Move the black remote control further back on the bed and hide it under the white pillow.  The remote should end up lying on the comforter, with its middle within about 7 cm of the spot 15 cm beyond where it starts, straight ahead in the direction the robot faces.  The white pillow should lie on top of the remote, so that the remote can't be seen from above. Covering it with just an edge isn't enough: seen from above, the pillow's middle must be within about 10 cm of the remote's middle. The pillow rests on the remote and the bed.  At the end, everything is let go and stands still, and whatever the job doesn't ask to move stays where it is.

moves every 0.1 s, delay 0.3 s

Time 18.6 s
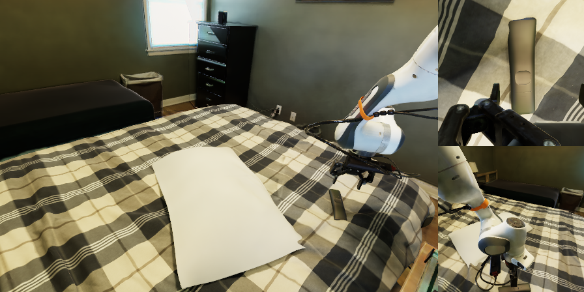C530 R637644423500600500405500532088e624493348

R501501501
R501501501
R503510503
R504518506500499499500
R507531509500497499500
R509542512500495499500
R509550515500495500500
R509552516499496500500
R506543515499497500500
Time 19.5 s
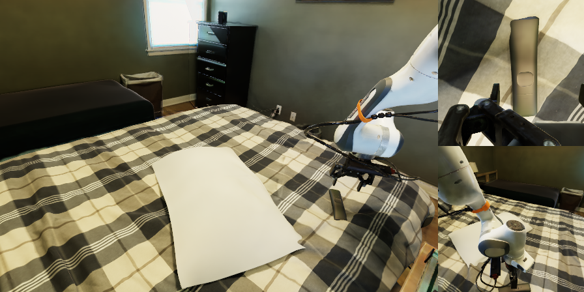C530 R638649423500600500405500531088e624496352

R504538514
R501532513500497500500
R500528511
R499522509
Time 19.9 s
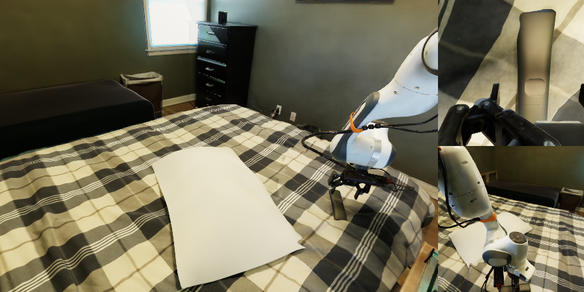C530 R641661425500600499404500528088e625504360

R500519508
R499516508
R499515507
R499514507
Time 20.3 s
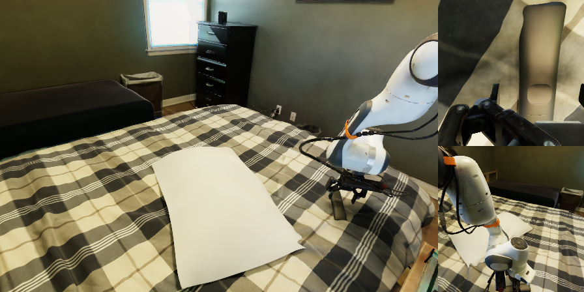C530 R641668426500600499404500527088e625509364

R499513506
R500513506
R500513506
R500511506501499500460
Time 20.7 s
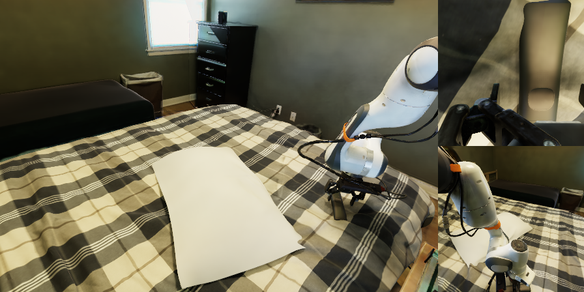C530 R641671426500600499404500527088e626511366

R499508506501499500460
R499506506501499500460
R499504506500499500460
R499504506500499500460
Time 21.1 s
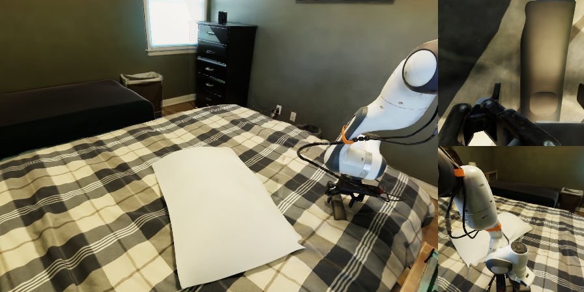C530 R641673426500600499404500527075e626513367

R499504505500499500460
R499504504500499500460
R499504503500499500460
R499504502500500500460
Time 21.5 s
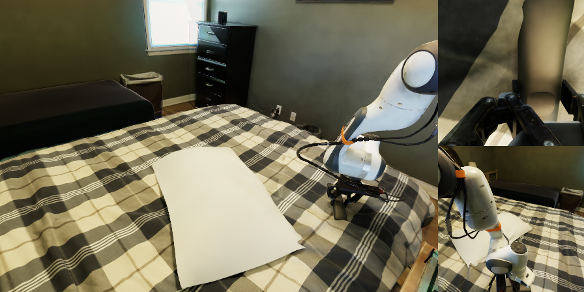C530 R641673427500600500404500527049e626513368

R500504501
R500504501
R500504500
R500504500
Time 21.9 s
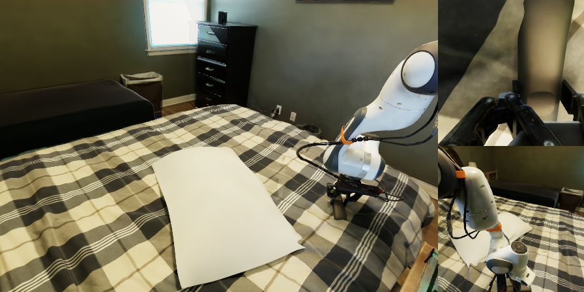C530 R641673428500600500404500526049e626513368

R500503500
R500503500
R500503500
R500503500
R500503500
R500503500
R500503500
R500503500
R500503500
R500503500
R500503500
R500503500
R500503500
R499493501
R498484502
R493472508
R488461512
R480457518
R473457523
R476464518
R475474520497501500490
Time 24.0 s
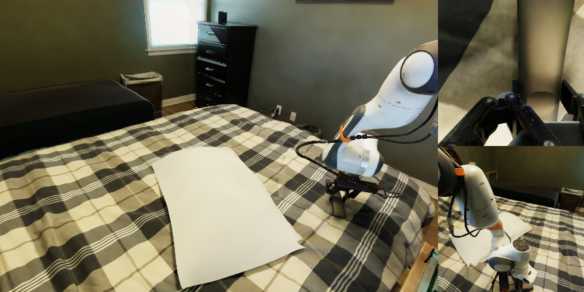C530 R639669433500600502403500525049e624513367

R476481522497501499490
R476485525497502499490
R475491530497502498490
R473497532497502497490
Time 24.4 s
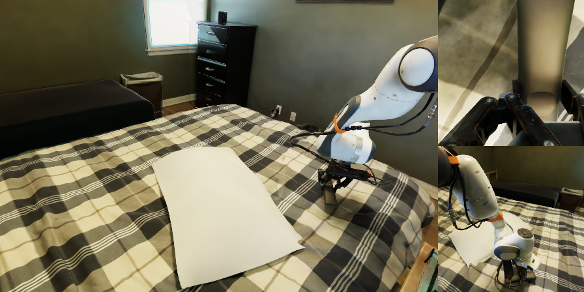C530 R630662441498600502403498525049e620511365

R479500527498501497490
R483507524498501497490
R488512520498502497490
R492511515497502497490
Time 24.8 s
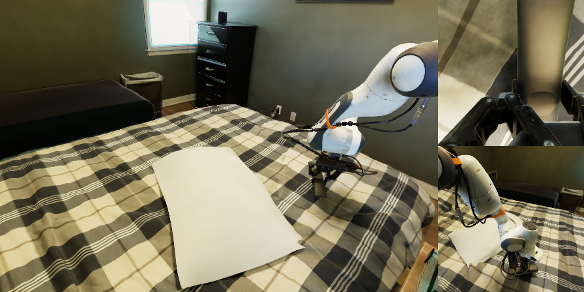C530 R621661451497600502403497525049e617515366

R495512510497502497490
R497511506498502497490
R499509503498502497490
R499506501498501498490
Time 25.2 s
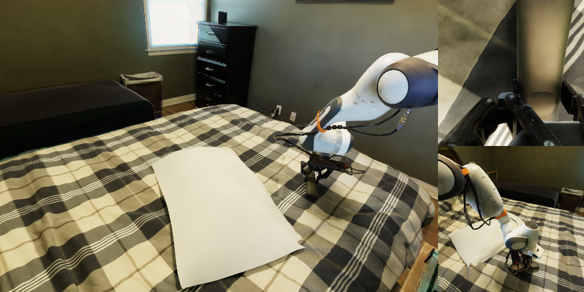C530 R618666456498600501403498525049e615522369

R499503501
R498501501
R499500501
R499500501
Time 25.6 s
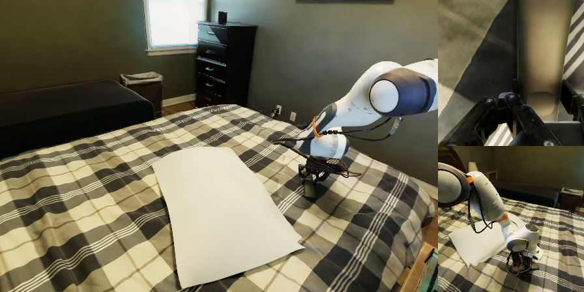C530 R617671457499600501403499525049e614526371

R499501500
hold
hold
hold
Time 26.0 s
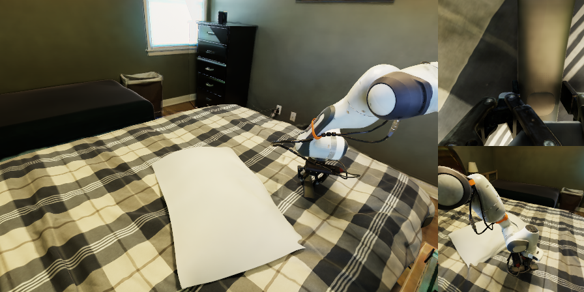C530 R617673457499600501403499524049e614528372

hold
R500500499499502498529
R500500499499502499529
R500500498499501499529
R501498499499500499521
R501495500500500500512
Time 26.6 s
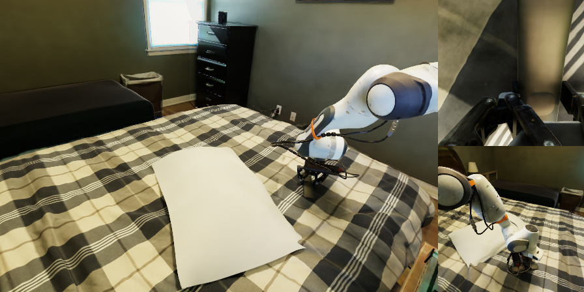C530 R617673457500600500403500526057e614528372

R501494500
R501494499
R502494498
R502495498
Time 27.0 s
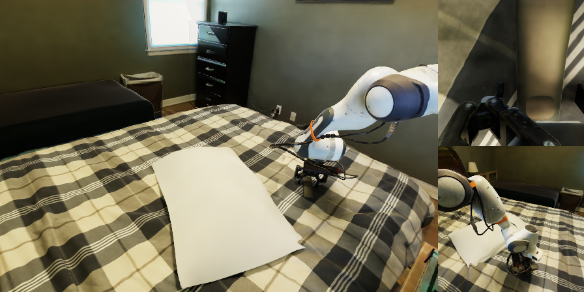C530 R617674457500600500404500526078e614529372

R501495498
R501496497
R500497496
R501498496
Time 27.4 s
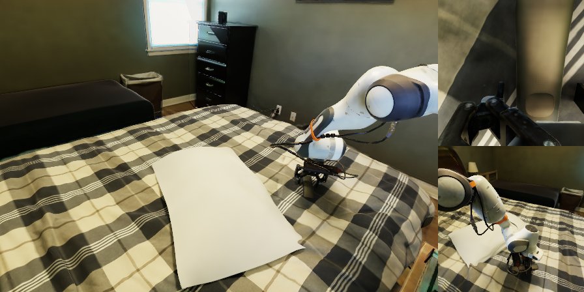C530 R617673458500600500404500527078e614529372

R500489496
R500480497
R499464498500496500510
R497452498500493500510
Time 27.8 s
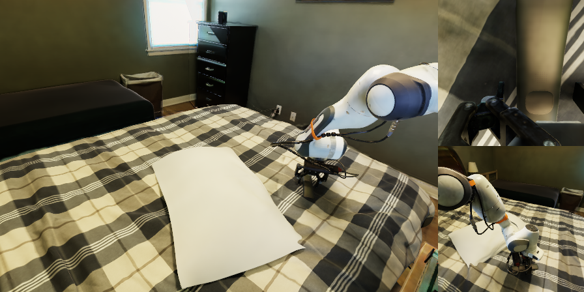C530 R617672457500600500404500527078e614527371

R495442498500487499508
R492438496499483499500
R490437495499478499500
R489439495500475499500
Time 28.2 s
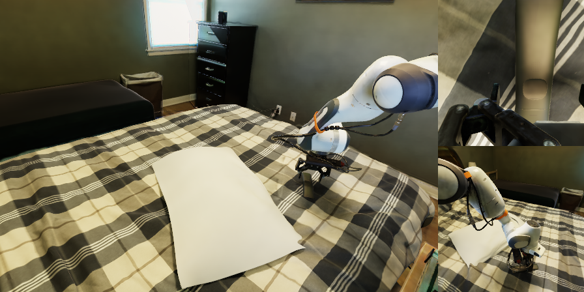C530 R617661458499600500403499523088e615520369

R489442495500474499500
R489446495500474499500
R490455496500477499500
R491462497501480499500
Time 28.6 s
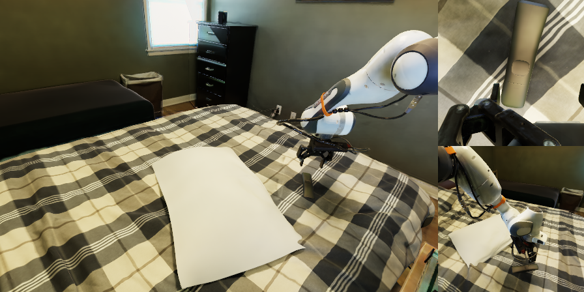C530 R614643458499600499400499502088e617509362

R494478498501486499500
R495490498501491499500
R497499498500495499500
R497503499500496499500
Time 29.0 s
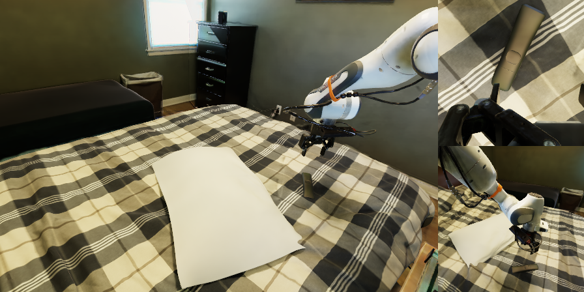C530 R612629458500600500402500483088e618502357

R497503501500497499500
R496502502501497499500
R496501503
R497501503
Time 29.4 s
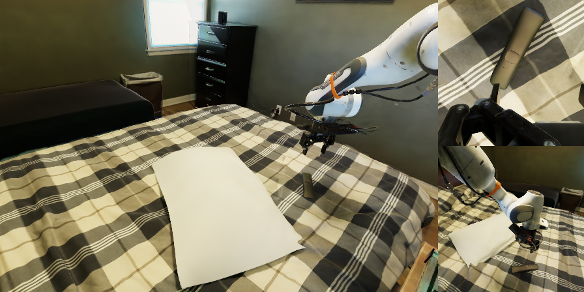C530 R612629457500600499402500480088e618501356

R499501503
R500501504
R501501504
R501501504
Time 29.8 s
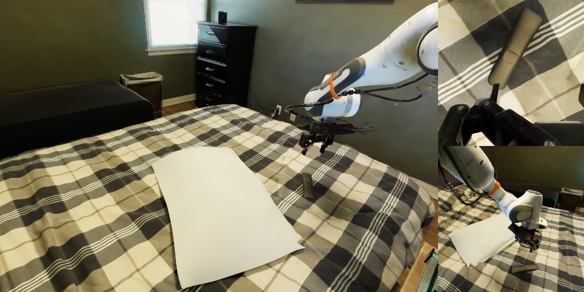C530 R611629457500600499403500478088e618501356

R501501504
R501503503500501501500e500502502
R500506500499501502500e500504504
R498512496496503504500e499507506
R495519491493504507500e498511510
R491526486490506511500e498515513
R487530482487507514500e497519516
R481531481485507517500e497523518
R475532482485508520500e497527520
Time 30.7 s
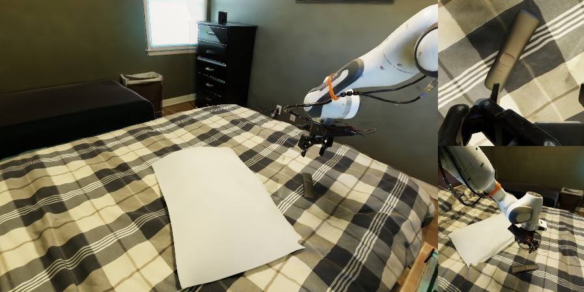C530 R610632454496600496402495480088e617503358

R468531484485508523500e497530522
R462529486486508526500e497533523
R456526490487508528500e498535523
R452522496489508531500e498537523
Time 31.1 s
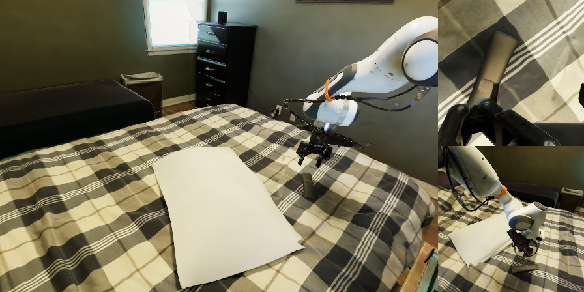C530 R604642447478596483403476490088e616508362

R449517502492509533500e499539522
R448512509495509534500e500540521
R449507515498509534500e500541520
R451501521501509534500e501541519
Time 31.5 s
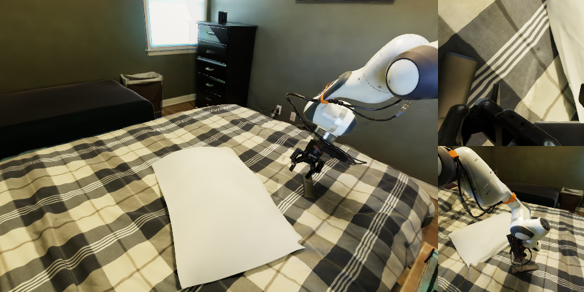C530 R591649443450584476414449502088e615516367

R455496526503509534500e502541517
R460492530506509533500e503540516
R467489533508509531500e504539514
R473487534509509528500e504537513
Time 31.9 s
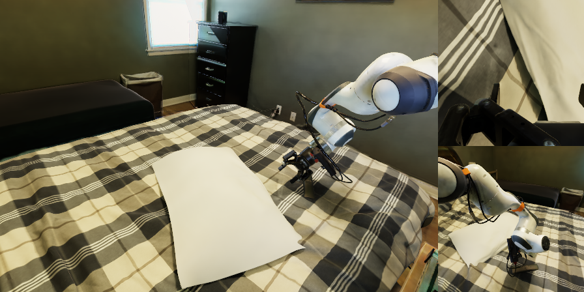C530 R576651446424563483435425510088e615526371

R478485533509508526500e504534511
R483485531509507523500e504531509
R488486528509506519500e504527508
R492488523508505515500e504523506
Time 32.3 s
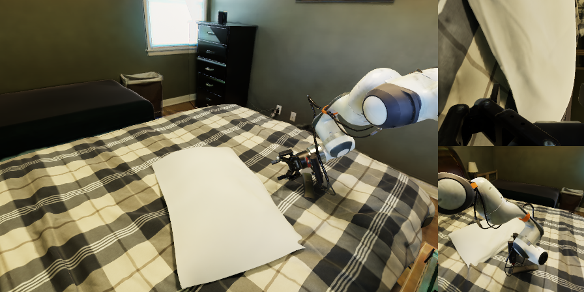C530 R568648453409541495459409508088e615534374

R494490517506503511500e503517505
R496491512503502508500e503512503
R497492509502501506500
R498493507501500505500
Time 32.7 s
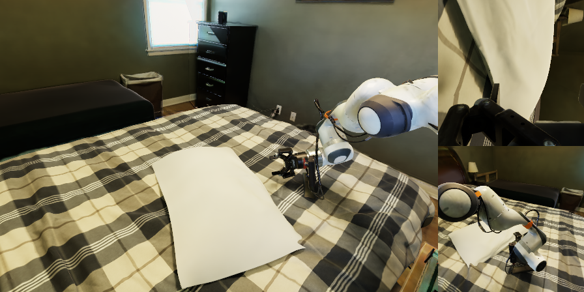C530 R565646459404528503472404503088e615539376

R499493506501500505500
R499494506501500504500
R500494506501500504500
R500496505500500503500
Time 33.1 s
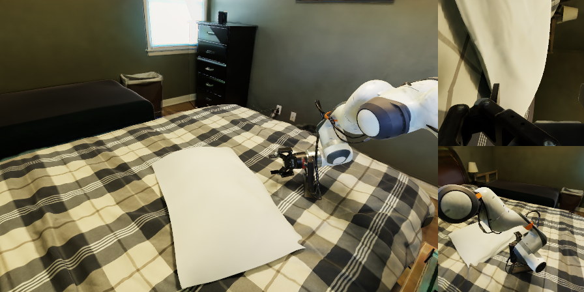C530 R564646460404526504474404502088e616541376

R500498503
hold
hold
hold
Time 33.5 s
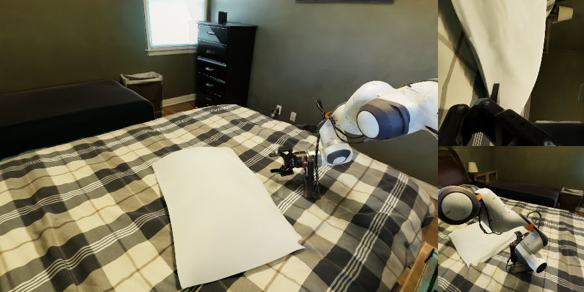C530 R564644461403523504477403501088e616542376

hold
hold
hold
hold
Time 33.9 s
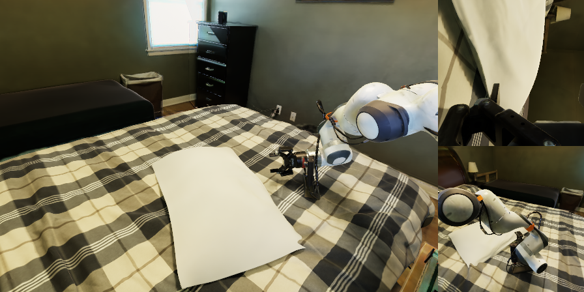C530 R564645461403523504477403501088e616543377

R497504500
R494509500
R489517500
R484524500
R479529501
R476532502
R473530504
